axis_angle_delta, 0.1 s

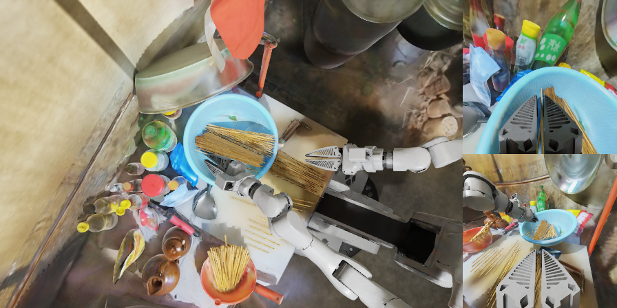R 415 -112 163, 83 32 -46, 31 -95 -9, 12. L 742 29 103, 78 -16 -60, 10 -93 37, 14. Camera 640 61 1379, 3 -6 -100, -92 -40 0

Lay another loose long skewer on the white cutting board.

right position: 0.0 0.0 0.0; gripper: 1.2
left position: 0.5 -0.5 -1.1; rotation: 0.92 0.17 -0.35 2.8; gripper: 2.0
